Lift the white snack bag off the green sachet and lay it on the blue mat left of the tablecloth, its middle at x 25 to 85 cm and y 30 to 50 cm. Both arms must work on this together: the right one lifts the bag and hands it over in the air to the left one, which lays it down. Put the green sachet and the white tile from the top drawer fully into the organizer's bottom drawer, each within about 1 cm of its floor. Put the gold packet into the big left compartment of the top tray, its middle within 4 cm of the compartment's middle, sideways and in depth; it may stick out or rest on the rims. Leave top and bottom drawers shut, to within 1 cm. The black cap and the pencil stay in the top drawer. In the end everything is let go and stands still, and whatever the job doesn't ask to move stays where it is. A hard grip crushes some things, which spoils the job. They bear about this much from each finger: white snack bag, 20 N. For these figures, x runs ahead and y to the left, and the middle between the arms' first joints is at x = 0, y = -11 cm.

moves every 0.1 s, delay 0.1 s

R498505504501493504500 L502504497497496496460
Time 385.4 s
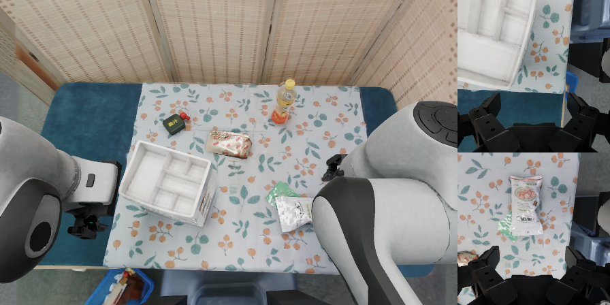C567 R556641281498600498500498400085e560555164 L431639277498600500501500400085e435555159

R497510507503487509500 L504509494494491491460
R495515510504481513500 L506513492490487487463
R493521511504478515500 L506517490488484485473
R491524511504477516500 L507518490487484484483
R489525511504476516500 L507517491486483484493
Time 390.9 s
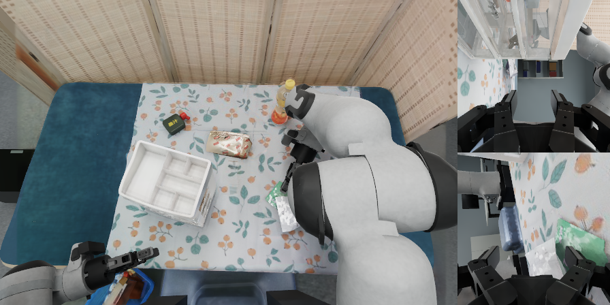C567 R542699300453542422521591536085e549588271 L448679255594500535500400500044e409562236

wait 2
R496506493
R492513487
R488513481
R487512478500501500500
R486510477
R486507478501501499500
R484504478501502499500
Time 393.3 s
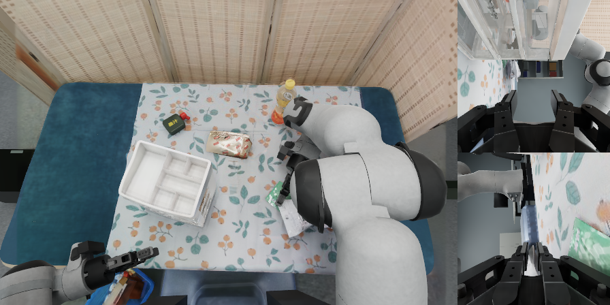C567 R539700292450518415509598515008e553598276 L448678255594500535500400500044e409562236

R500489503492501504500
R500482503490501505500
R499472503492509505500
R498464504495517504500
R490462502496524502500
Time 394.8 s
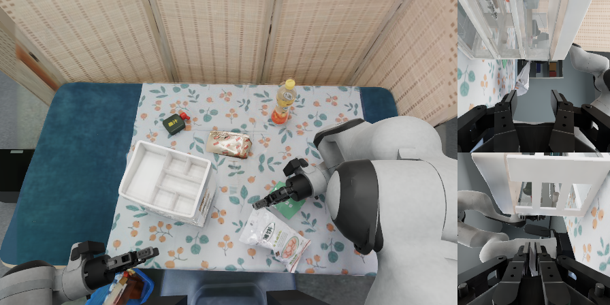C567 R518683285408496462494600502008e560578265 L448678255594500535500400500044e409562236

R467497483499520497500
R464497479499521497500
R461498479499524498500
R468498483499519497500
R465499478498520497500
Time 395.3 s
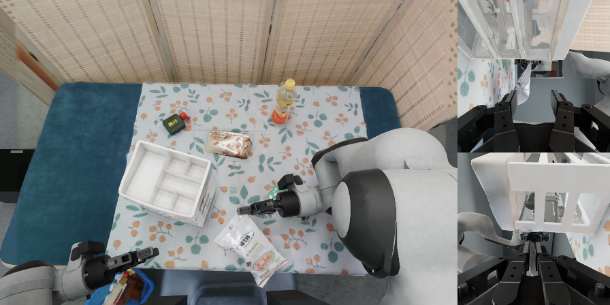C567 R505681281401493486492600503008e559572260 L448678255594500535500400500044e409562236

R463499477498523497500
R471500482498519497500
R471501477498518497500
R474502479498518497500
R474502481498518497500
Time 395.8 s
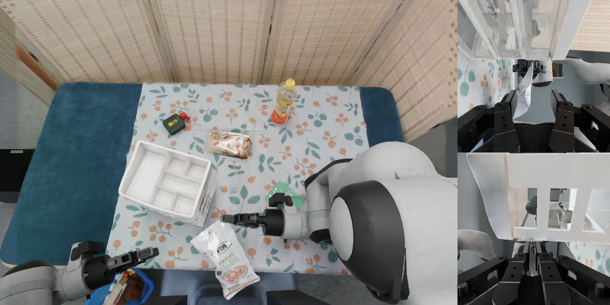C567 R493680276401489511490599504008e555568256 L448678255594500535500400500044e409562236

R482503482497513496500
R485503482497511496500
R488502486498510496500
R488501487498510497500
R489501486498509497500
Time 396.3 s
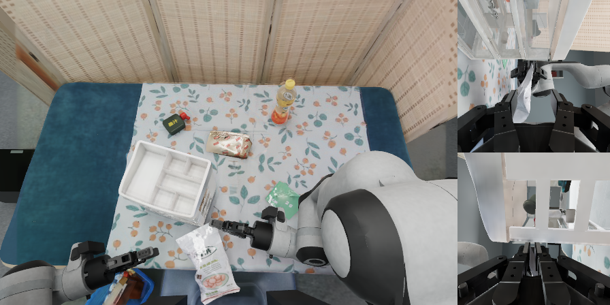C567 R486680273404489524490599504008e552568255 L448679255594500535500400500044e409562236

R490501485498508498500
R492501486498508498500
R493501486498507498500
R493501486498507498500
R496502487498506498500
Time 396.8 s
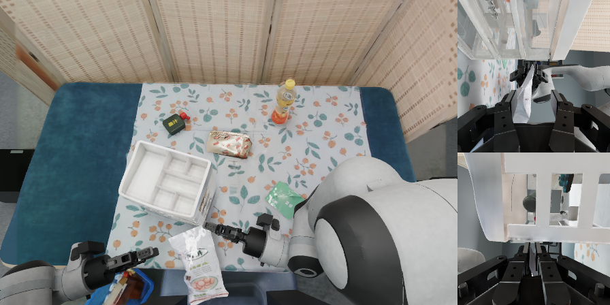C567 R482680272406489532490599505008e550568255 L448679255594500535500400500044e409561236

R498503488498504498500
R501503489498503497500
R502504490498502497500
R502504490498502497500
R502504490498502497500
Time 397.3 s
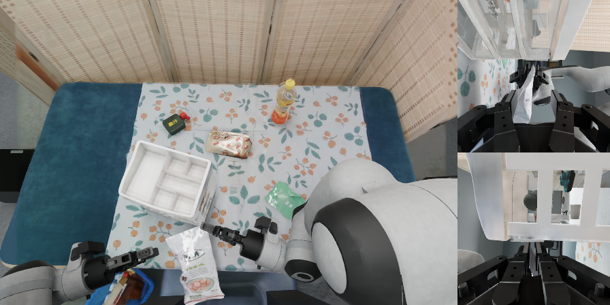C567 R481680271407489534490599505008e549567255 L448679255594500535500400500044e409561236

R501503490498502498500
R501501493
R501499497
hold
R501499502
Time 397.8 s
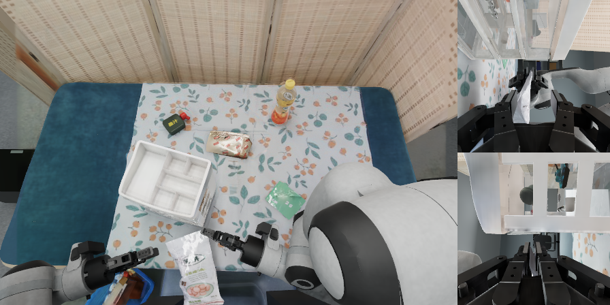C567 R481681268407491535492600503008e548567254 L448679255594500535500400500044e409561236

R501500502
hold
hold
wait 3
L506503509500506500500
L513506519500513500500
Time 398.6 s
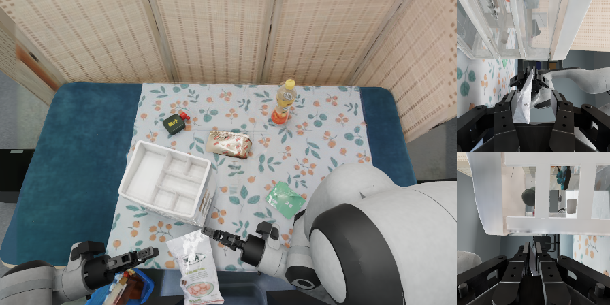C567 R482680269407491536492600504008e548567253 L448679255594500534500400500044e410562236

L520507521500512500500
L524507521500509500500
L526507517500504500500
L526506513
L518505510500499499475
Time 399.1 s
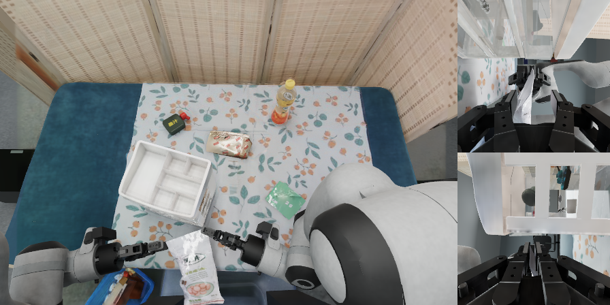C567 R482680269407491536492600504008e548567253 L455679260597500523500400500044e414562239

L511504508500498499475
L505504507500497500479
L502504507500497500489
L503504506
L503503505
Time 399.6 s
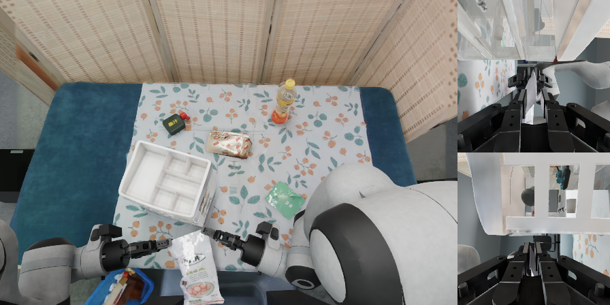C567 R482680269407491536492600503008e548567253 L458679261597501522501400500019e416562239

L502503503
L500503501
L499502500
L498502500
L498501500
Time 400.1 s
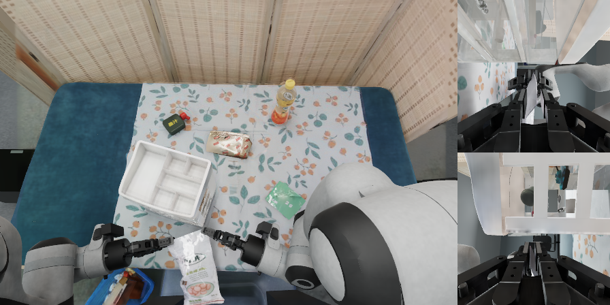C567 R482680269407491536492600503008e548567254 L459680262597500524500400501019e416562240

hold
L499500501501500500488
L499500501501500500488
L500500501501501500491
hold
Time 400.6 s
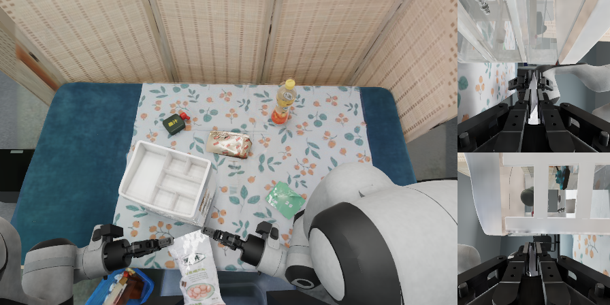C567 R482681269407491536492600503008e548567254 L459680262597500524500400500008e415563240

hold
hold
hold
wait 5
R500499500500500500537
R500499500500500500537
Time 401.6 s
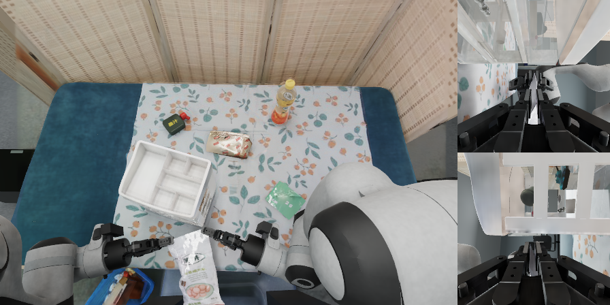C567 R482680269407491535492600503010e548567254 L459681262597500524500400500008e415563241

R500500500500500499534
R500500501500500499526 L500498499
R500500501500500499518 L501498499
R500500501500500499509 L501498498
L501498498
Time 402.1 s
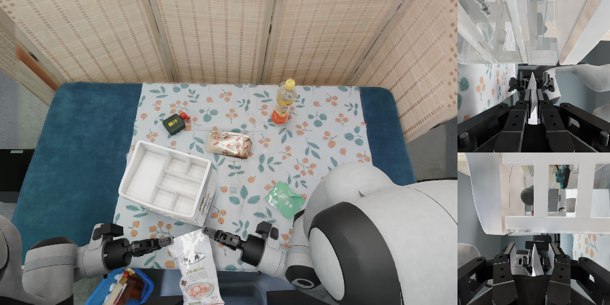C567 R482680269407491535492600503045e548567254 L459681262597501524501400500008e415563241

L501498499
L501498499
L501498499
L500498499
hold
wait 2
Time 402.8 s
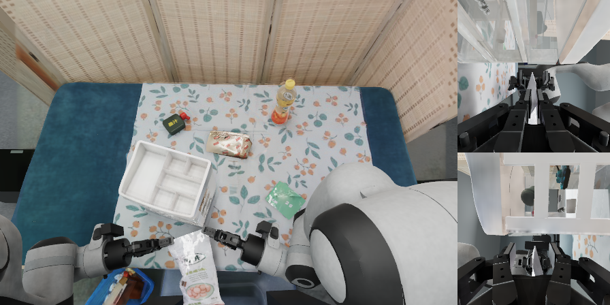C567 R482680269407492535492600504045e548567253 L459680262597500523500400500008e415563241

hold
hold
R510501495 L484499500
R520502491 L469498500
R530502487 L455498501
R528501488 L458499503
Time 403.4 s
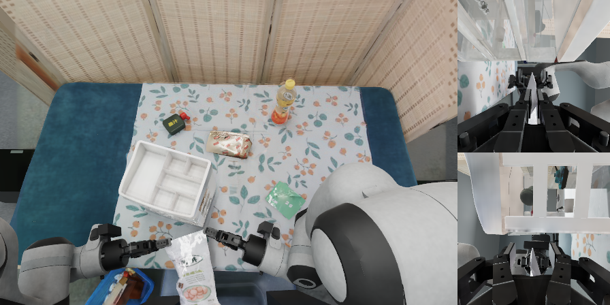C567 R483681268406493534493600503045e549566253 L456680261598500522500400499008e414563240

R529498498503498498540 L456500507
R529496506506496495540 L456501510
R530494513508493492537 L453502513
R525493513508493493529 L460503511
R524492516508492492521 L459504512
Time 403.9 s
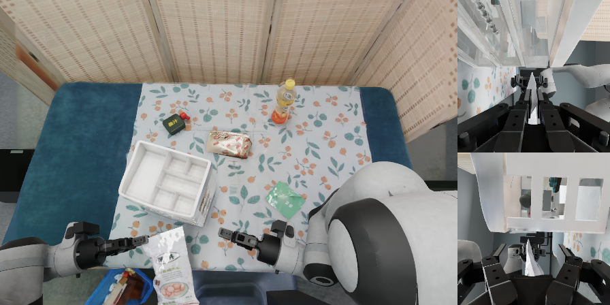C567 R494682269404498529500600506073e554563250 L439678264597501523501400499008e408564239

R524493516507491491512 L457504513
R526494518507490490500 L453503515
R522494515506492492500 L459504513
R520495517506492492500 L458504514
R518498517506491491500 L456504514
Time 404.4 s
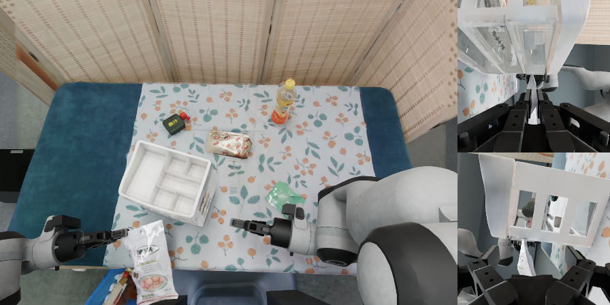C567 R500680276402507520510598515085e557558242 L425677268597501524501400499008e403567241

R519500520507489489500 L452503515
R516500517505491491500 L459504512
R514500519505491491500 L458504513
R512502520505490491500 L456504514
R511504522506489489500 L452504516
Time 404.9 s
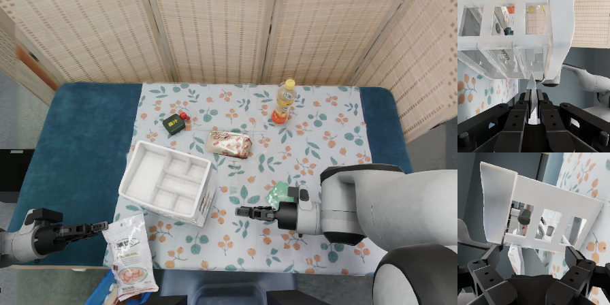C567 R504679283402516512519595524085e558555238 L412677272597501524501400499008e399571242

R509504519505491491500 L459505513
R506505521505490491500 L458507513
R503507522505489490500 L456508514498500500500
R503508525506488488500 L452509516
R502508520504489490500 L460509514
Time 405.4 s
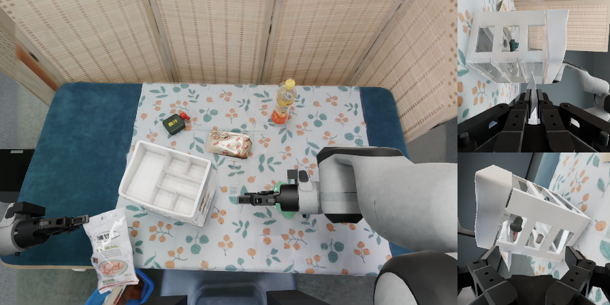C567 R507679293404529504528589535085e557555237 L396677277597502524502400500008e393577244

R501509521504489490500 L459512515499499501500
R502511523505489490500 L458515516499499502500
R502513526505488488500 L454517519499498503500
R502514522504489490500 L462514518
R502516523503489490500 L461517520499497503500
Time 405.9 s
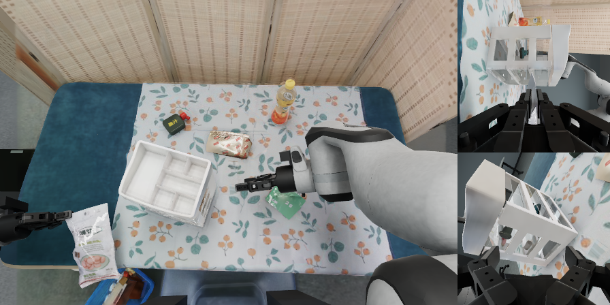C567 R506679302408539498534583544085e556555237 L383680280597507524506400502008e387583245

R503518525504489489500 L460520522499496504500
R504519528504488488500 L456524524498496505500
R504518523503489490500 L463522522499496504500
R503518526503489489500 L462526522499496505500
R504519529504488488500 L461530523499495506500
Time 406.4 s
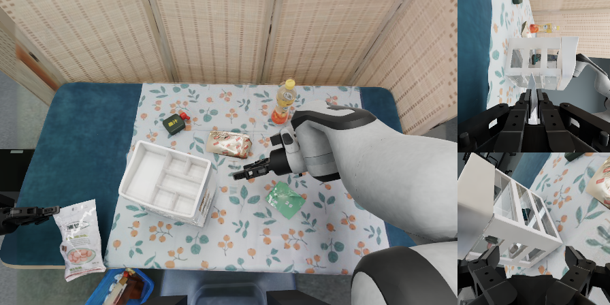C567 R505680311414550492539575554085e553557240 L371685284596513525513401504008e382589246

R505520532505487487500 L459533524499495507500
R505520539506486485500 L466540521499495506500
R505522544507484483500 L475544517500496504500
R505521536505487486500 L484538514500496502500
R504522538505486485500 L489528512500496501500
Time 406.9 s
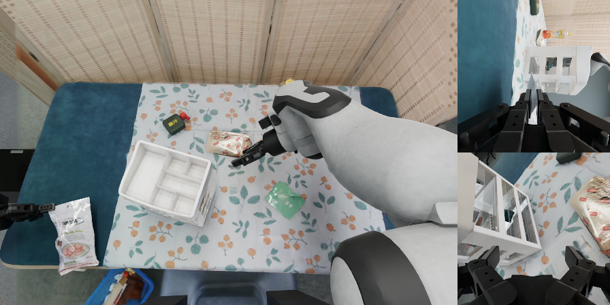C567 R505681324424564487541562566085e550560244 L361694287594520526519402506008e378597247

R506524541506486484500 L491518511501496501500
R507523534505488486500 L491510511501496501500
R507523538505487485500 L491507511501496502500
R508524541506486484500 L491506510501496502500
R509523535505488486500 L492507510501496501500
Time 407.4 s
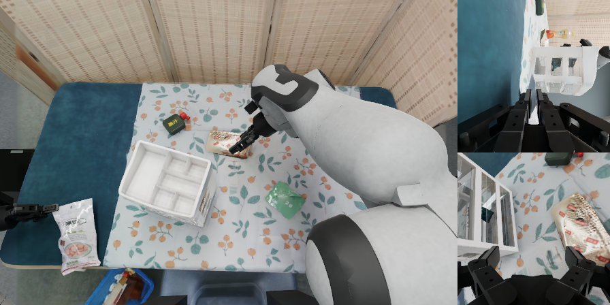C567 R504683338440578484540547579085e545565250 L360698288594520526519402507007e376602247

R508526537506487485500 L493506508501496501500
R509530538506486482500 L495505505
R508538534507484480500 L498504502
R506543528507484480500 L500502501
R506542520506487483500
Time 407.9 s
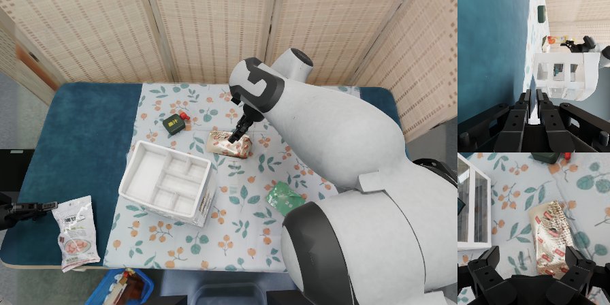C567 R503688350457589486533530589085e540570255 L358700290593521530520402507007e375602246

R507541512504489486500
R510537507503492488500
R513532504502493490500
R514529503502494491500
R514526502501494492500
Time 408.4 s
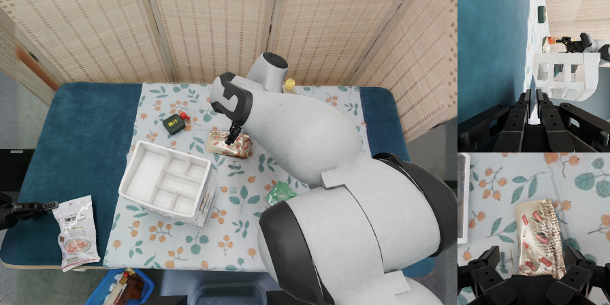C567 R500696352468594489528521594085e535575258 L358700290593521530520402506007e375602246

R513525501501494492500
R513525500501494492500
R513526499501495492500
R513524499500495493500
R514522498499496494500
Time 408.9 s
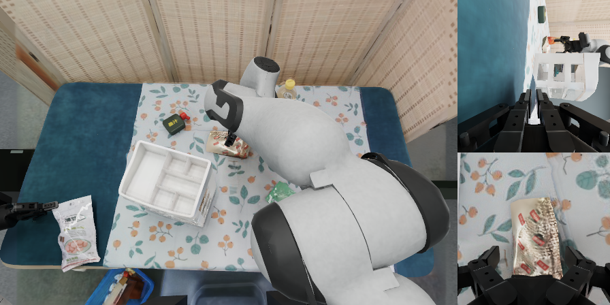C567 R499699352473596491525516595085e533576258 L358700290593521530520402506007e375602246

R515519498499497495500
R516517499499498495500
R516516499499498496500
R513514499499498496500
R508510499499498498500
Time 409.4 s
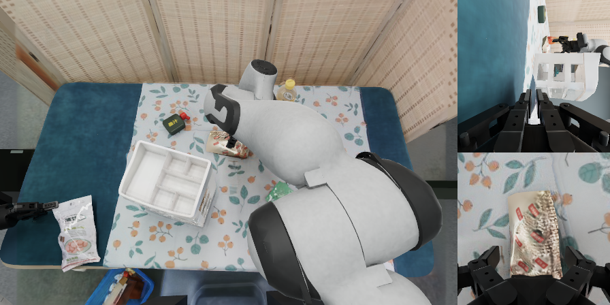C567 R502702352476597491524515596085e532577259 L359700290593521530520402506007e375602247

R503505500
hold
R498498503
R498497503
R499498502
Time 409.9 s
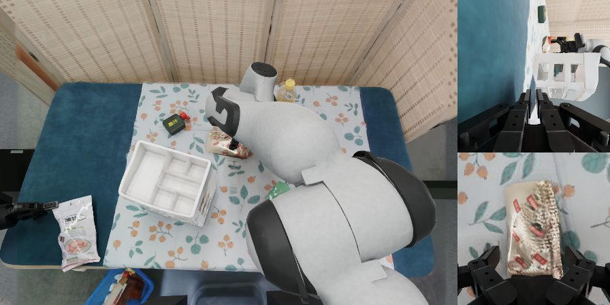C567 R503704352478597490523515596085e532579260 L359700290593521530520402507007e375602247

hold
hold
hold
hold
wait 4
R501508499 L500500499499500503540
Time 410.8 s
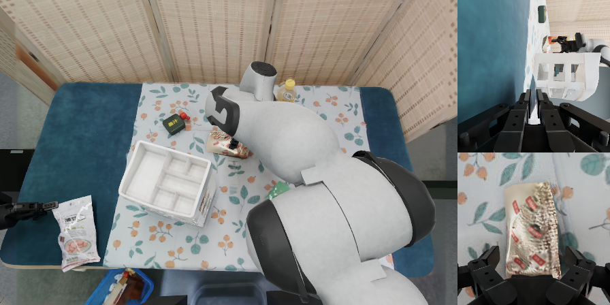C567 R503704352478597490523515596085e532579260 L359700290593521529520402507007e376602247

R501517499499499500500 L500500499498500507540
R501523499 L500501499497500511540
R500526500 L502501499497501513540
R497520497 L503502498497501513540
R495513493 L504504497497501513540
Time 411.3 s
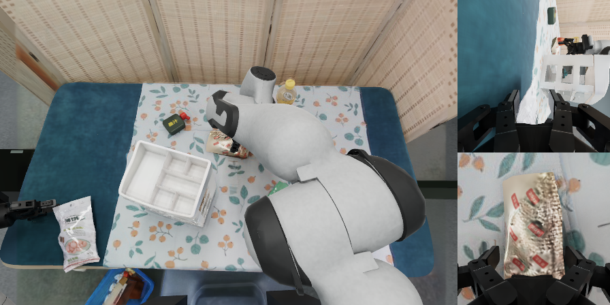C567 R504710351479597487522517596085e531581262 L357701291590531529529405510043e379599248

R494509493504501501500 L502505495498501510537
R495508492505501501500 L500505493498501508527
R497509492506502500500 L491504491499502505518
R499509492506502500500 L484503489500502503509
R499505493505502500500 L476499488500502504500
